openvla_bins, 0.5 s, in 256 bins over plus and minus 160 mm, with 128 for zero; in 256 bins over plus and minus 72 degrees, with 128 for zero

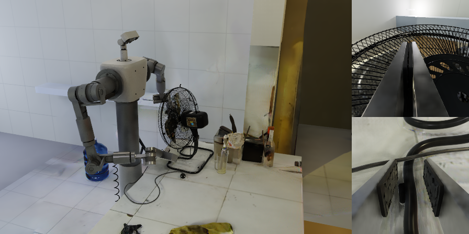R -30 276 2072, 38 28 88, 89 16 -43, 27. L -41 -51 2106, -20 -27 -94, -21 95 -23, 0. Camera 998, 0 -94 -34

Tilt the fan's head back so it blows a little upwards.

128 131 130 128 128 128 71 128 128 128 128 128 128 0
